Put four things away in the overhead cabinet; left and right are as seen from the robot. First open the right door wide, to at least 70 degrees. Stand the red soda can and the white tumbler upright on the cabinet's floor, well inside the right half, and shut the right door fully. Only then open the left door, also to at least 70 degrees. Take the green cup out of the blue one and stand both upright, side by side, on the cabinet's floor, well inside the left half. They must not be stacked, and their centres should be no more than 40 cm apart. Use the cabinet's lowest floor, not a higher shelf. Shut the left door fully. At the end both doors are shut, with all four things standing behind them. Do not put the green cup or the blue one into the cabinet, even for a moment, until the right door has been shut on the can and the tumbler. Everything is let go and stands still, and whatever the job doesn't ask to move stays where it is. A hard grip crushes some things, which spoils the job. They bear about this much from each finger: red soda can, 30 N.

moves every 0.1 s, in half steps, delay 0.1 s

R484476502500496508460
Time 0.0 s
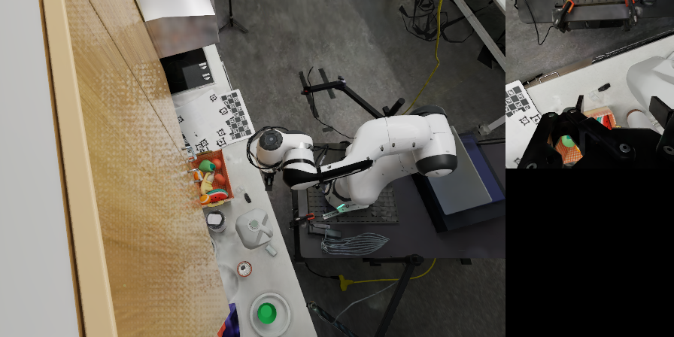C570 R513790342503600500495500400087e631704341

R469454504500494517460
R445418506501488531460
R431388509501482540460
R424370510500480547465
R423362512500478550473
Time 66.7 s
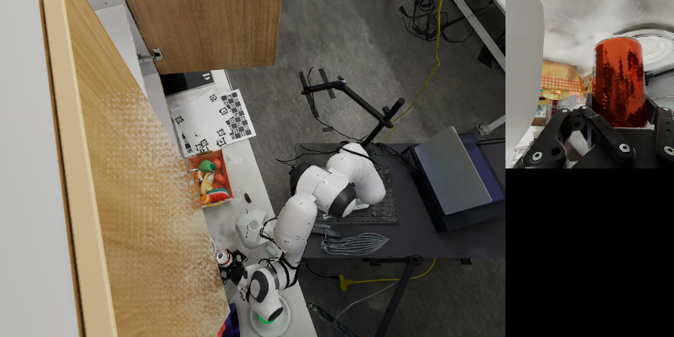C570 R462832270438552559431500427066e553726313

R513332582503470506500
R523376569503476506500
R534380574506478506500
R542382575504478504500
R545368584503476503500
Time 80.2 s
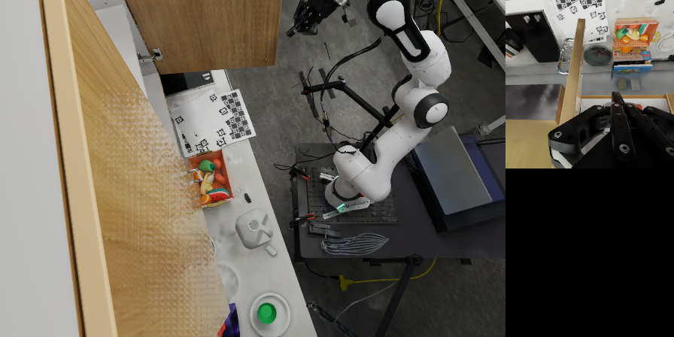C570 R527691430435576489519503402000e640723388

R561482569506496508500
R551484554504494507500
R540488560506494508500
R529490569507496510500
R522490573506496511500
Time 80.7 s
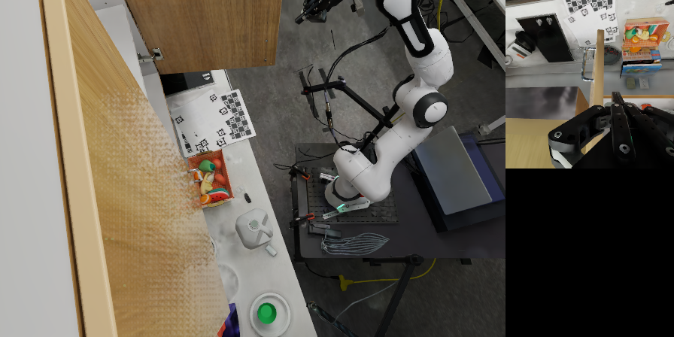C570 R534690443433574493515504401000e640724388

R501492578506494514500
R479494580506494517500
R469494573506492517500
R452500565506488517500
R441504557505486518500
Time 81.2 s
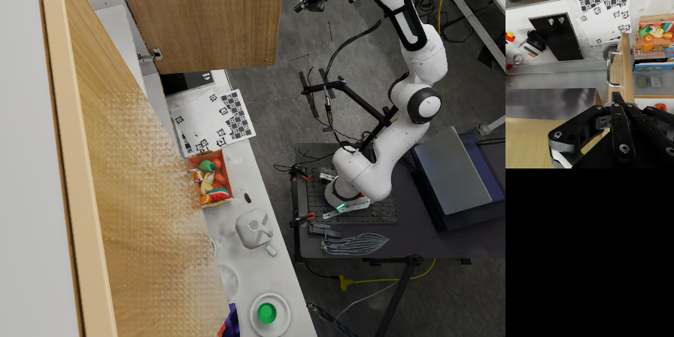C570 R533693457430571495512506401000e637725392

R431508556505484518500
R449502540505486515500
R444504530502482516500
R437508523499478516500
R424512522498474517500
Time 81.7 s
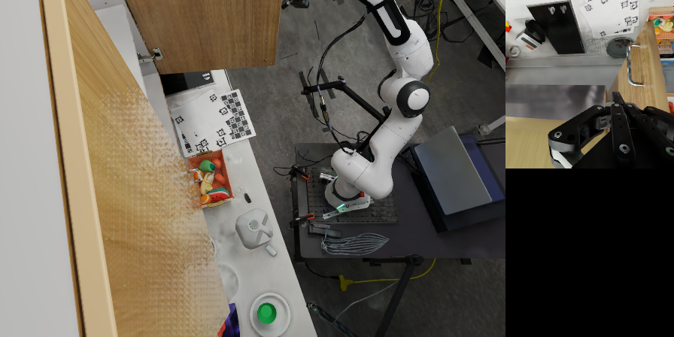C570 R522697465427568492516506402000e629727399

R440506517499476516500
R435508502495470517500
R433510489493464519500
R454504487493468516500
R462504464489462514500
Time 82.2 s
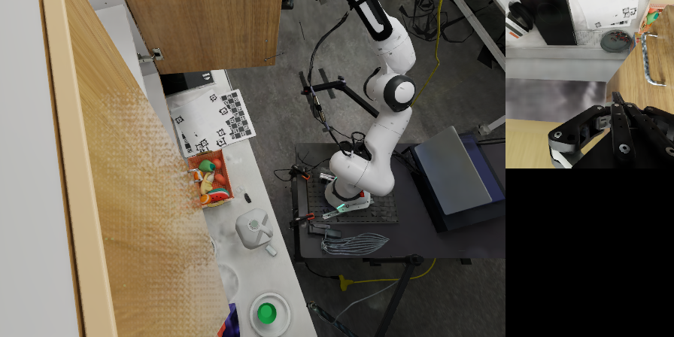C570 R508702467426565482527504404000e618730404

R472502446485454516500
R491498422486452515500
R503494409486454515500
R512490426490464513500
R520488417493468513500
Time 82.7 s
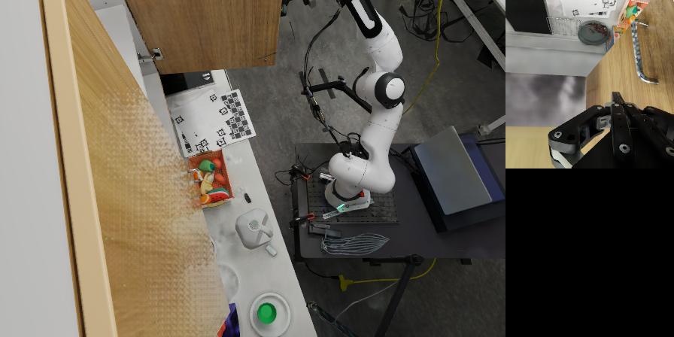C570 R502704457430561464545498411000e612733408

R526488406496470513500
R528492395497472511500
R531494386499472510500
R525494381499476510500
R520492383496478510500
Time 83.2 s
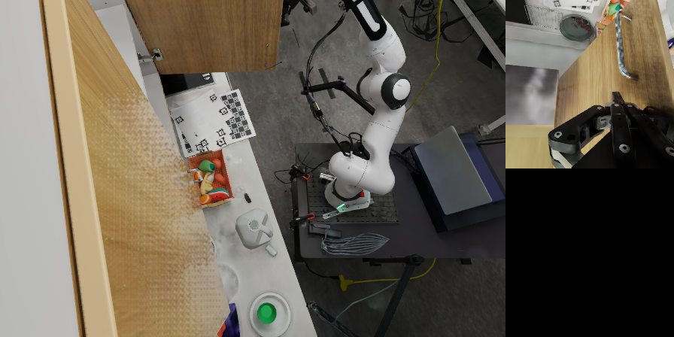C570 R504704443435561455556498417000e617734408

R514492381495480511500
R511492381495482511500
R510492382493482510500
R505490381493484510500
R503490381493484510500
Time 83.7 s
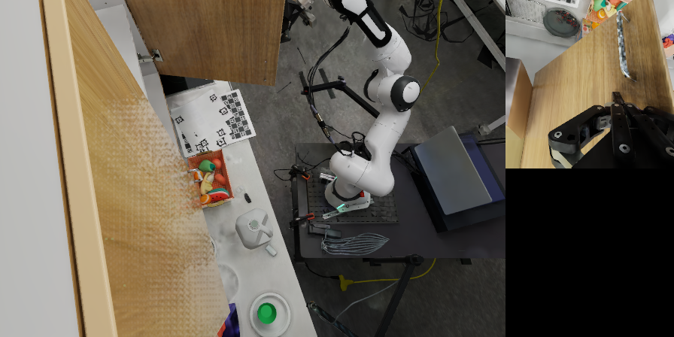C570 R504704425439561450562498422000e625735407

R503490384492486512500
R498488385492486512500e542514493
R496488386492488512500e539512493
R496488388493488510500
R491488390496490510500
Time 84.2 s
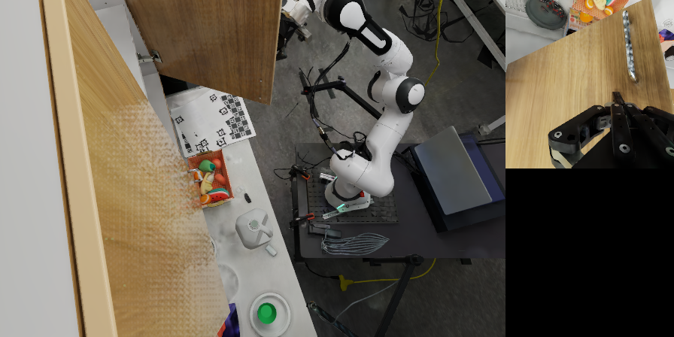C570 R500704407441560446566498425000e628735406

R489486390496490510500
R486486393495492509500
R480486396495494509500
R476486397495494509500
R472484402496494507500
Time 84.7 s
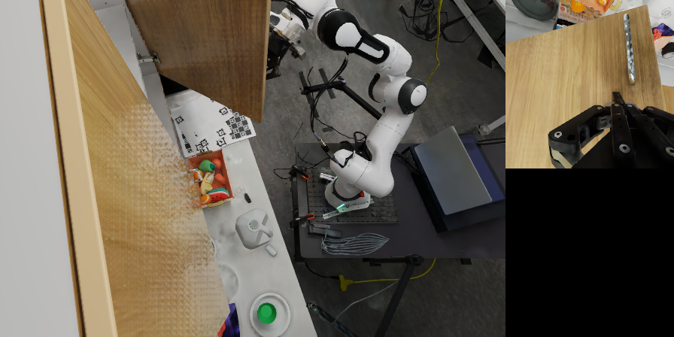C570 R494704389441559445568499427000e629734405

R465484400494496506500
R459482401494496506500
R456480404494498506500
R452480405497498506500
R449480408497500506500
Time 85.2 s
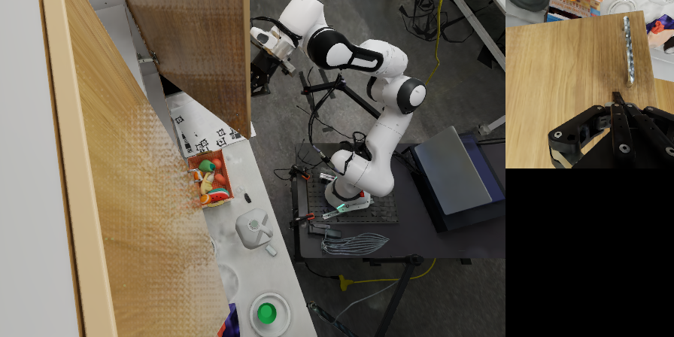C570 R485705374441559445568499426000e625731403

R450480414497500506500
R444480417497502506500
R440480421494502506500
R437482427494502506500
R432484430496504504500
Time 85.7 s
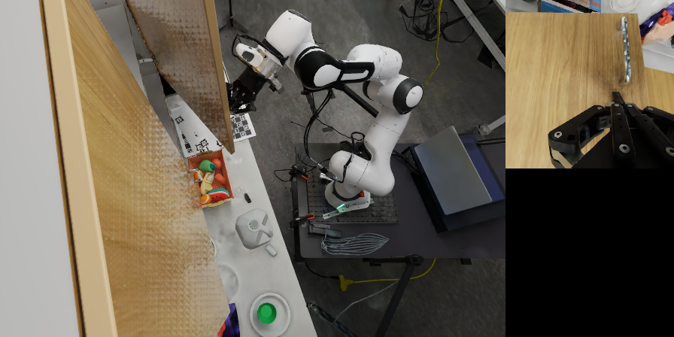C570 R474704360439559447565499424000e619725400

R427484431496506504500e455456460
R426482435496506504500
R421480441496508504500
R421476447496508504500
R425474454496508504500
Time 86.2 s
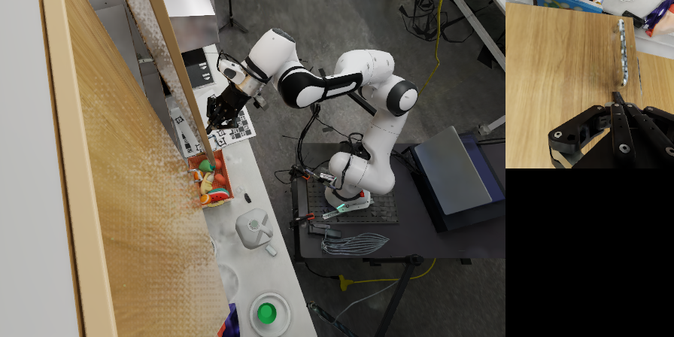C570 R461706348436558450561499421000e611719394

R441472466497506503500
R450472472499504504500
R457470478497504506500
R463470481496504504500
R467472482494502506500
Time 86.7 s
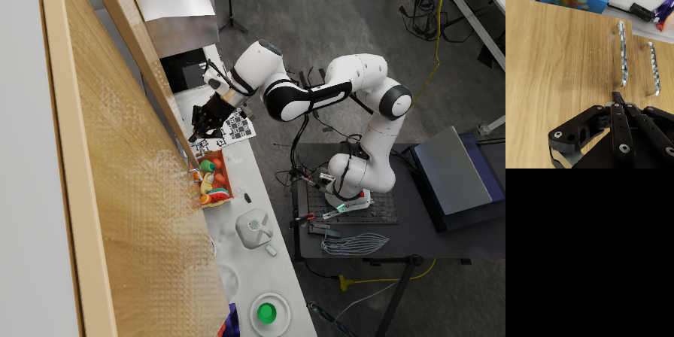C570 R450706343434559454557500418000e603714388

R476472485494502506500
R478472488494500506500
R481474488496500504500
R481474488496500504500
R480474486496500504500
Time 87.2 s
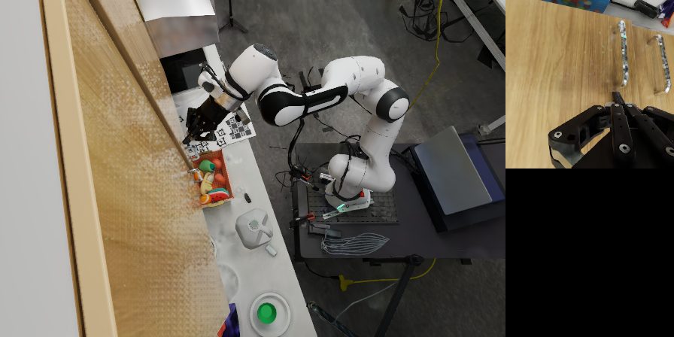C570 R446706341433559456555500416000e601712385

R480474486493500504500
R484474488493500504500
R490474490494498506500
R491474492494498506500
R491474492494498506500
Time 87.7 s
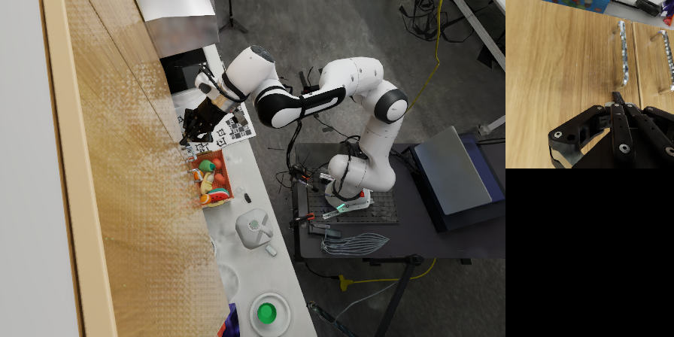C570 R444706340432559457554500416000e599711384

R491474492494498506500
R491474492494498506500
R491474492497498506500
R491474492497498506500
R491474492497498506500
R516464507497498506500
R539456523497498506500
R545456526497498506500
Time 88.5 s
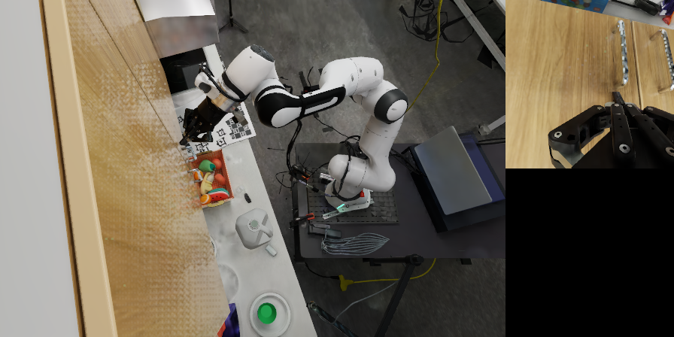C570 R444705341432559456554499416000e600711384

R564460531
R579468533499494501500
R585486509500494497531
R587502486501494493531
R582524454503496491529
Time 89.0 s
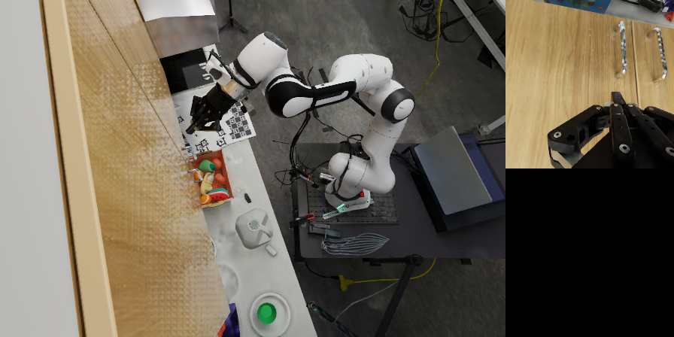C570 R451698346430557457552500415006e605712385

R577538433507498490520
R568540432507498490512
R568542432508498491500
R568540435508500491500
R545546444507500493500
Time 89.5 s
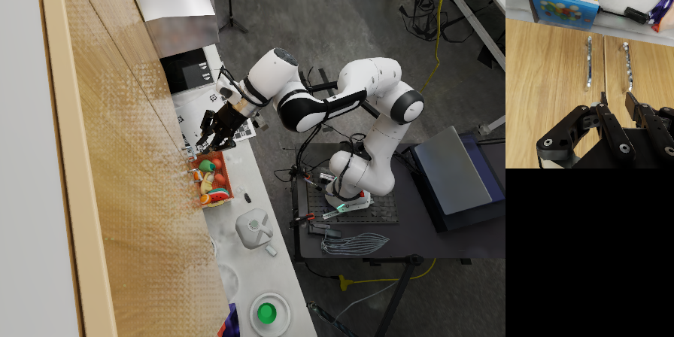C570 R460704334434563459552499415031e611711384

R520550450504500496500
R490558461
R467560466
R464550471
R465540473
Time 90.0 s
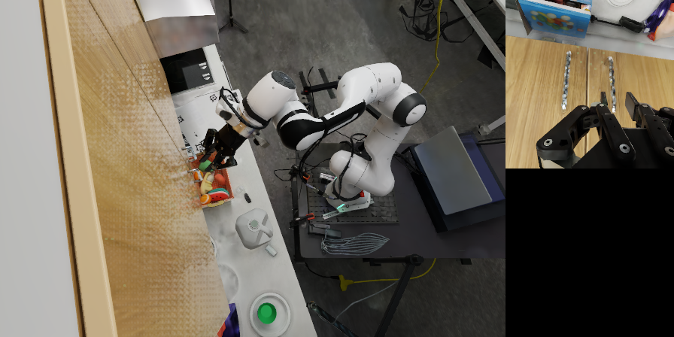C570 R460715325436566461551498414031e611709381

R471532472
R481520476
R487514479e493494490
R494506483e498496493
R500502486
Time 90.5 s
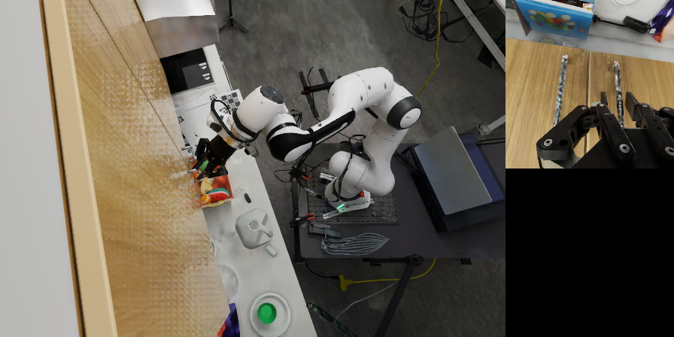C570 R453721322436567462550499414031e606708378

R504498490499496504469
R507496493499494504469
R508496494499494504471
R510494496497494503481
R508494500499494504489
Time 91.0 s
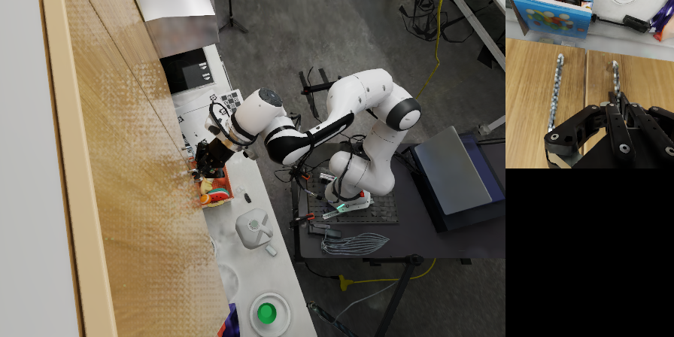C570 R452722320436567462550499413010e606707377

R508494500499494504490
R508494500499496504490
R508494500
R508494500
R508496500
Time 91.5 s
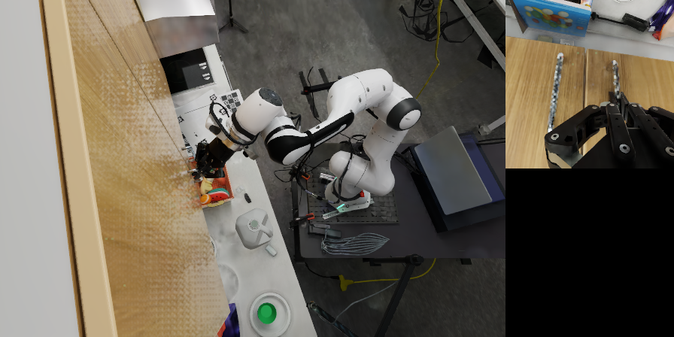C570 R452722320435565461551499414010e606707377

R507496501
R526496505500502500490
R544496509500506500490
R568496512500510500490
R587496513499514499490
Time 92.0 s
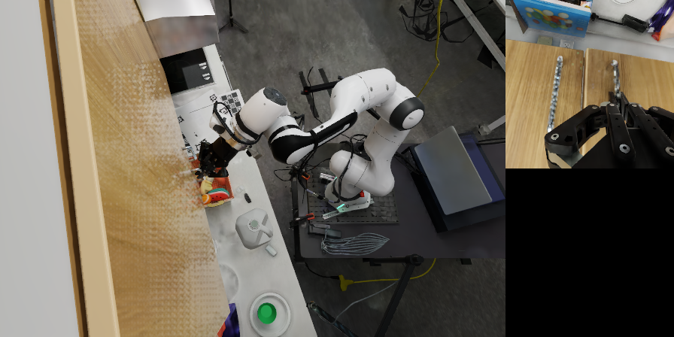C570 R456722321435565461551500414010e610708378

R592496513499516499490
R599496512499516499490
R605496509499516499490
R608496506497518497490
R610496503497518497490
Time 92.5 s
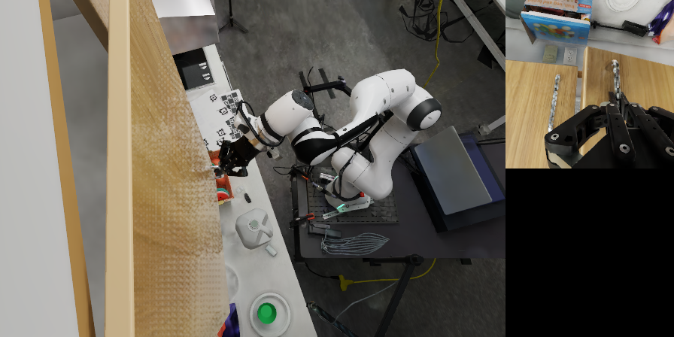C570 R471722323432565467544501410010e625711379

R612496498497520497490
R609496496497520497490
R607496492497520497490
R607496489497520497490
R603496487499520499490
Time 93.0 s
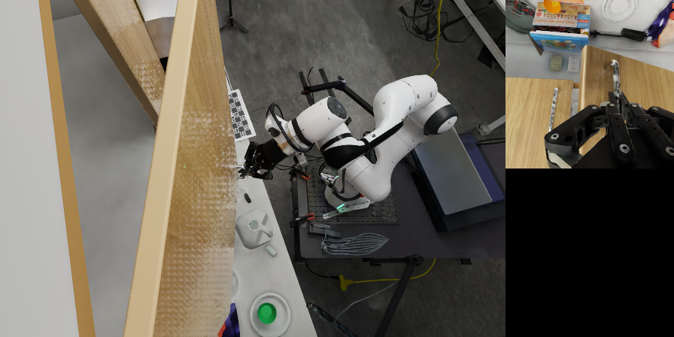C570 R490722322429565473536501407010e642719379

R601496483497520500490
R601496480497520500490
R598496478496520499490e568552487
R596496475496520499490e563550483
R595496472496520499490
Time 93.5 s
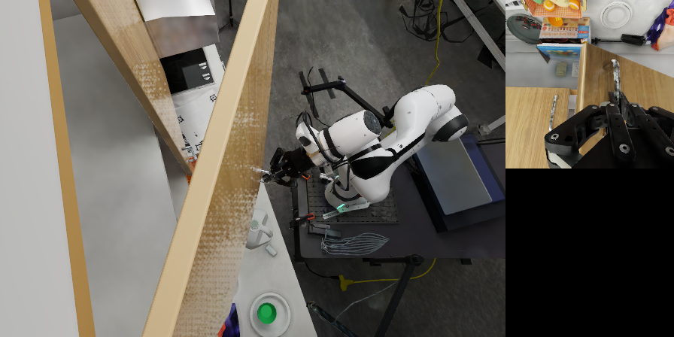C570 R508722317427565480527502404010e655728378

R594496471494520497490
R592496466494520497490
R591496465493520496490
R590496464493522496490
R587496461493522496490
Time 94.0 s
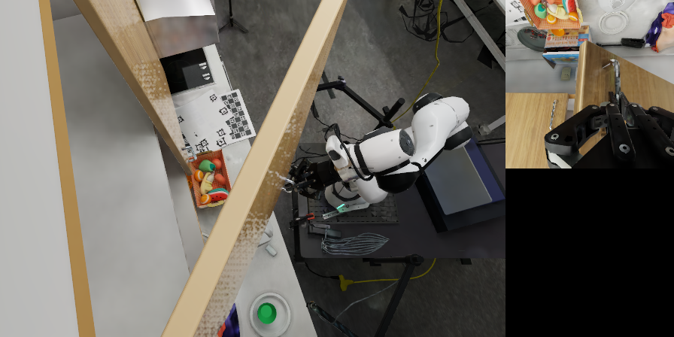C570 R525722310425564487519502402010e665736374

R585496460494522497490
R582496460493522496490
R581496455494522494490
R579496454496522493490
R578496453494524492490
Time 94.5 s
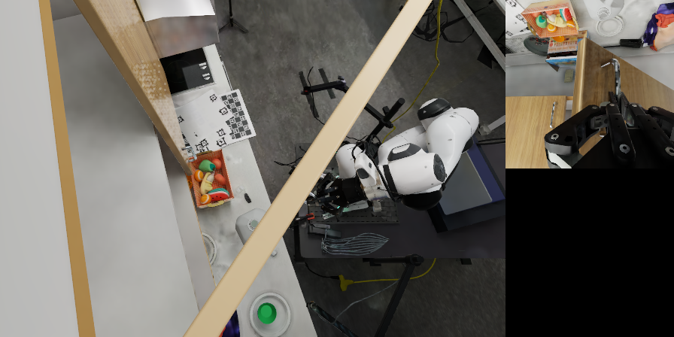C570 R540722299422563493510502401010e670741371

R578496450494524492490
R576496446494524492490
R575496447496524490490
R573496443496526490490
R573496440497526489490e504476438
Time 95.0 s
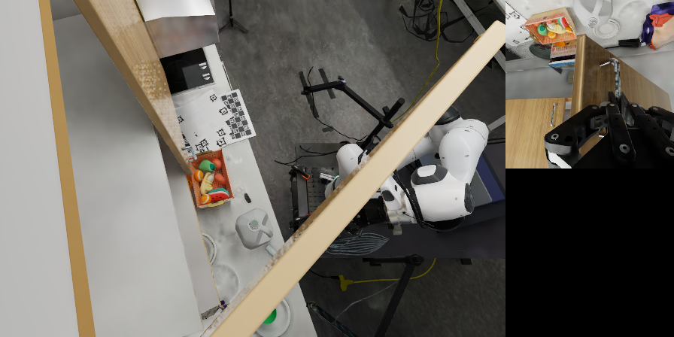C570 R552722287421561500501501400010e673742364

R573496437495524487490
R572496433495524487490
R572496427495524487490
R570496426495524487490
R567496426495522487490
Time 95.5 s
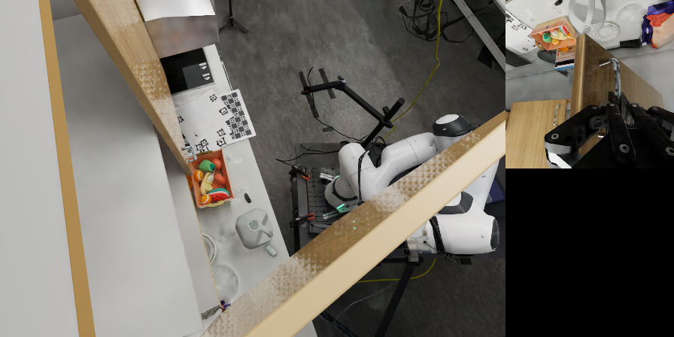C570 R561722273421561508491501400010e674740353

R561496433495520487490
R554496443493518487490
R550496453493516487490
R546496463493514487490
R542496468493512487490
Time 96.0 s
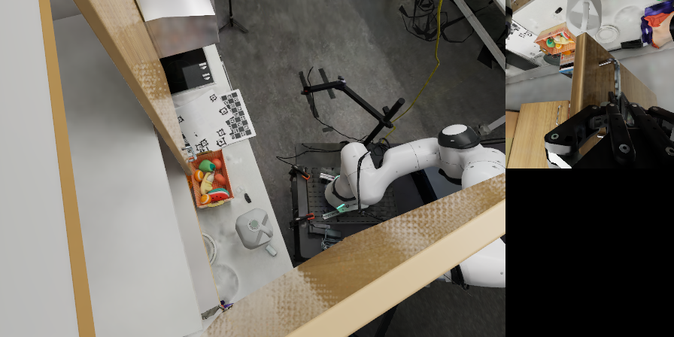C570 R567722262422561515483502402010e674738343

R539496474493510487490
R539496476493510487490
R538496478493510487490
R538496478491510489490
R538496478493508490490
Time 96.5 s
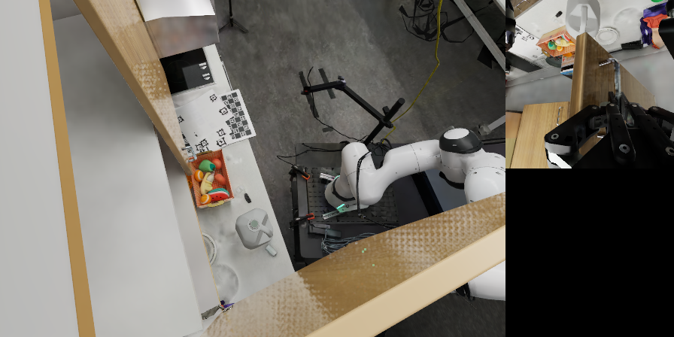C570 R569722258423561517480502402010e673736339

R536496482493508490490
R534496488493508490490
R532496492491508489490
R532496495491506489490
R531496496491506489490
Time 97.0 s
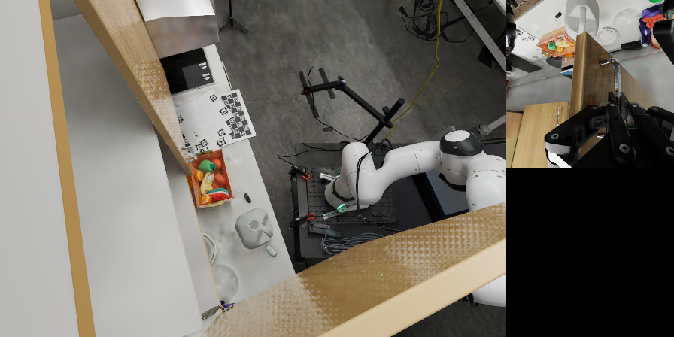C570 R570722256423561518479502402010e672736337

R531496496493506490490
R530496498493506490490
R530496498493506490490
R530496498493506490490
R530496498493506490514
R530496498493506490512
R530496498493506490512
R525490499491506492505
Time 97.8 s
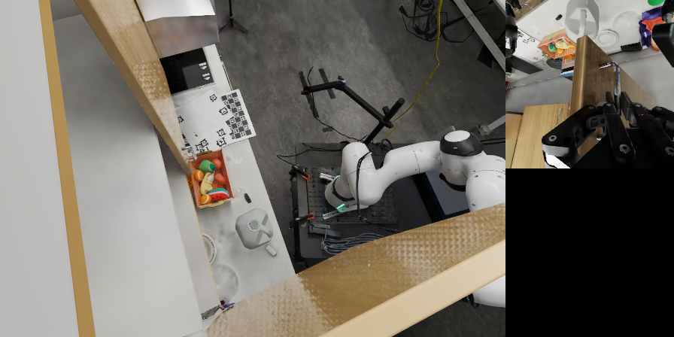C570 R571723255424562518479502402019e672736337

R516486501493506493500
R506488500494504494500
R497492500496502496500
R494496500
R496498502
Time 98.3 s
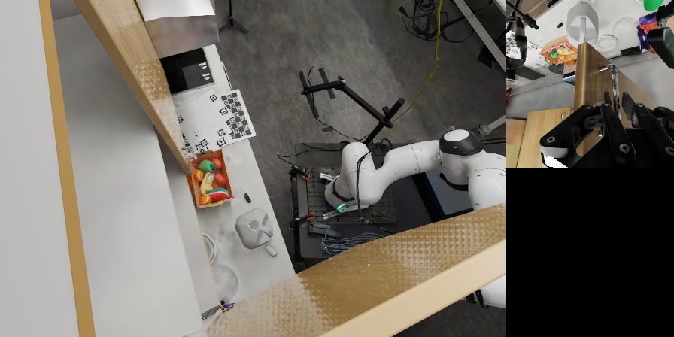C570 R574722255426565518476500403022e671734337

hold
R502500504
R528490499
R554480493
R573472487
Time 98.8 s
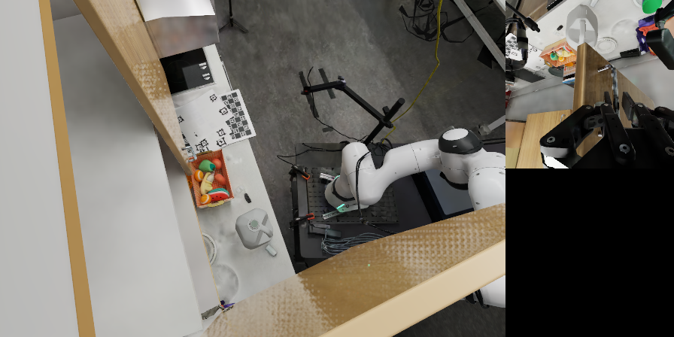C570 R575721255427567517477499403022e670733337

R583472482501502501500
R579502492498504490500
R571532504494506478500
R557558515492506468540
R547572523489506462540
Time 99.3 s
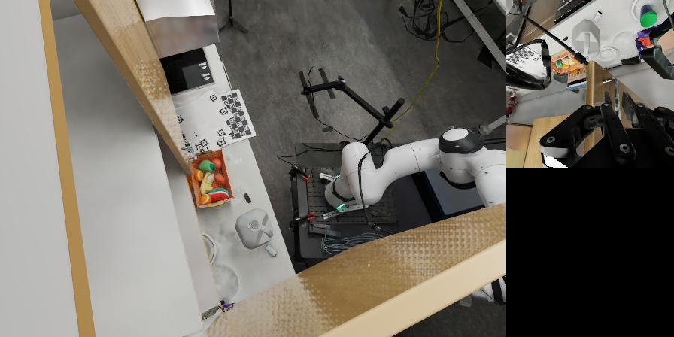C570 R590721255432571518475500403023e670733338

R536566523488506466540
R529574528486504465540
R525584532485504464540
R521580531486504468538
R518586533485504466529
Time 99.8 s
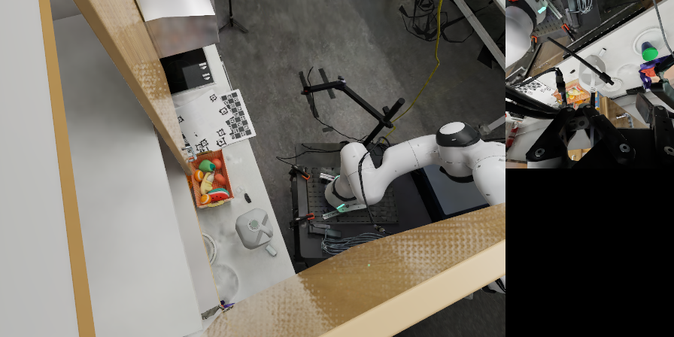C570 R598732259451586514471499404062e670732344

R517590538482502467521
R514588538484502471512
R508592541482500472500
R502596541479500472500
R497596538477498475500
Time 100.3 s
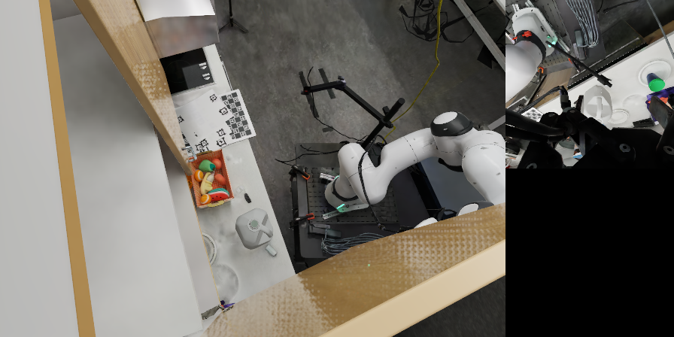C570 R602746266473596509471500404087e669732354

R483598536474494478500
R471600536474490481500
R466602536473488482500
R467580526476490488500
R458576524476486491500
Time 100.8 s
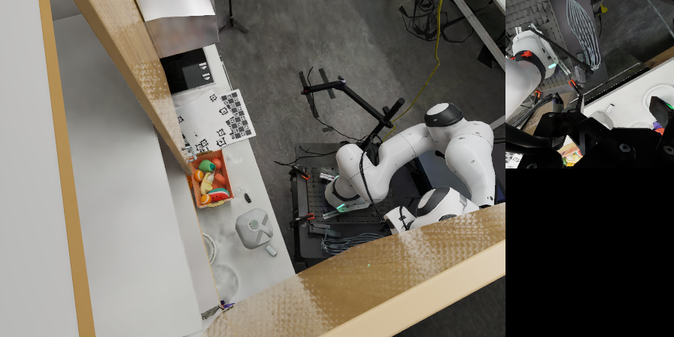C570 R601762272491600499473497404087e669736364

R448576523476482494500
R441584524473480494500e516548535
R451570520477484495500e518544528
R444570518477482498500
R435568516477478501500
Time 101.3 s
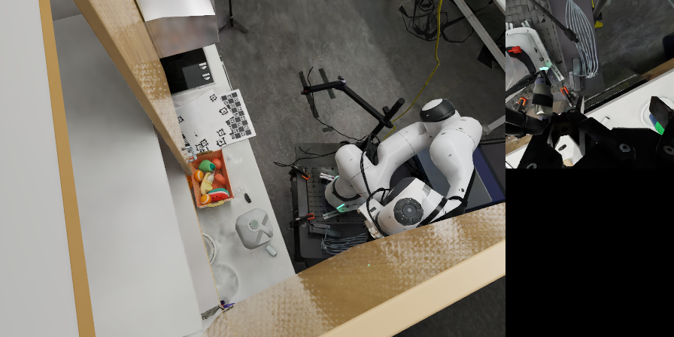C570 R594774277502599490481490402087e669738370

R425574515475474501500
R439560511477480501500
R437560509479478502500
R431558503480474503500
R419564501480472503500
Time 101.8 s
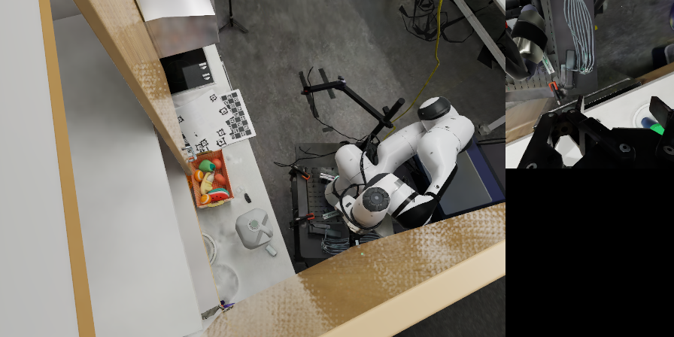C570 R584784280506598481494481402087e667737371

R431554500484478502500
R426554499484476502500
R418554496485474505500e462438464
R407558497485470505500e449424455
R421548499487476505500
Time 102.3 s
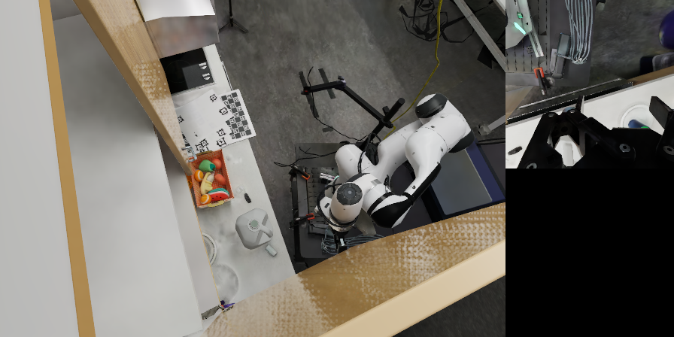C570 R573793279510596473509472404087e661730370

R415548497487476505500
R411546492486474506500
R403548488485472507500
R419540489489478506500
R416538484489476506500
